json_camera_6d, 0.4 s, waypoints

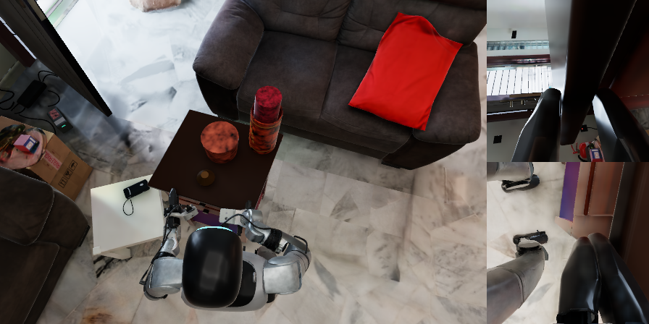R -21 202 1102, -33 12 94, 10 -98 16, 0. L -261 118 1132, -9 -84 53, 3 53 84, 24. Camera 1822, 0 -40 -91
{"right": {"position": [-0.021, 0.202, 1.102], "rotation": [-0.940, -0.140, -0.311, 0.096, -0.983, 0.156], "gripper": 0.000}, "left": {"position": [-0.261, 0.118, 1.132], "rotation": [0.995, -0.092, 0.024, 0.029, 0.535, 0.845], "gripper": 0.024}}

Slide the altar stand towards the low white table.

{"right": {"position": [-0.018, 0.199, 1.101], "rotation": [-0.937, -0.152, -0.315, 0.114, -0.984, 0.137], "gripper": 0.000}, "left": {"position": [-0.271, 0.139, 1.138], "rotation": [0.990, -0.124, 0.063, 0.022, 0.584, 0.812], "gripper": 0.000}}
